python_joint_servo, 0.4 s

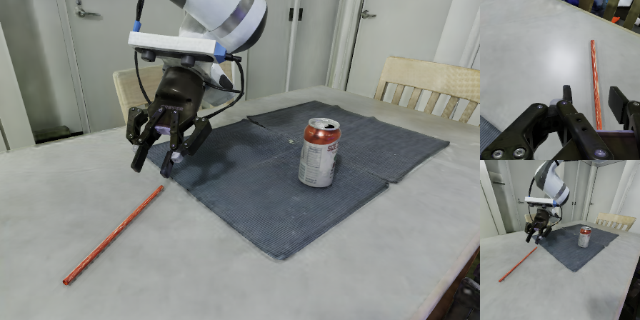R joints 4 54 15 -80 38 107 48, 573 340 86, -45 65 -61, 82 57 1, 44. Camera 178 510 317, 67 -58 -46, -64 -77 4
arm.servo_j([0.064, 0.935, 0.258, -1.404, 0.664, 1.870, 0.833])
arm.gripper.move(0.044)

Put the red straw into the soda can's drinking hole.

arm.servo_j([0.105, 1.157, 0.275, -1.168, 0.682, 1.870, 0.881])
